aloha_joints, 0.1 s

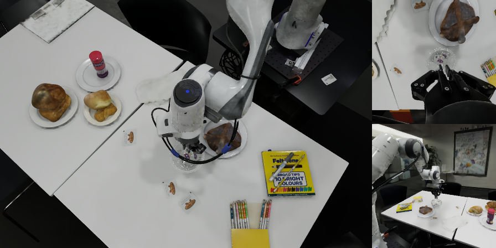R joints -4 42 10 -92 -9 134 4, 686 63 109, -1 0 -100, -10 99 0, 17. Camera 960 333 1037, -32 -33 -89, -72 70 0
[-0.064, 0.736, 0.181, -1.614, -0.163, 2.334, 0.062, 0.19]

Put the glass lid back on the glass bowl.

[-0.065, 0.739, 0.179, -1.626, -0.165, 2.360, 0.061, 0.00]
